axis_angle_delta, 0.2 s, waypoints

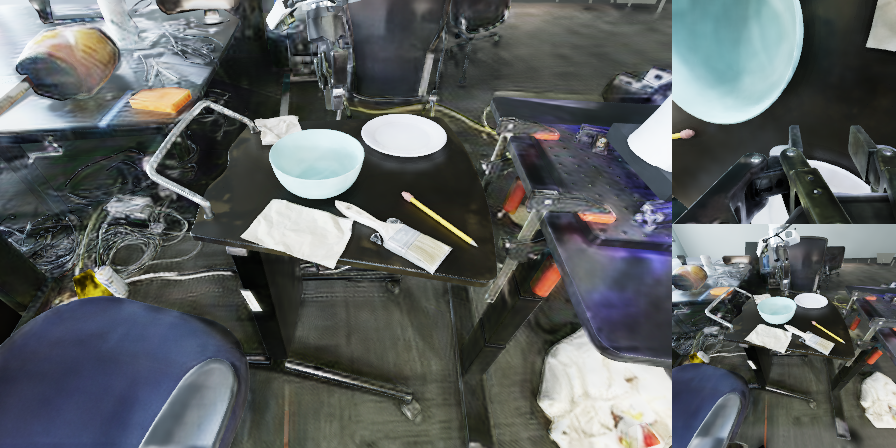R 530 -174 97, -14 36 -92, 42 -82 -38, 40. Camera 439 463 386, 10 -71 -70, -99 -13 -1

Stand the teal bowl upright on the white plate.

position: 2.5 2.8 0.2; rotation: -0.80 -0.25 0.55 5.9; gripper: 4.0
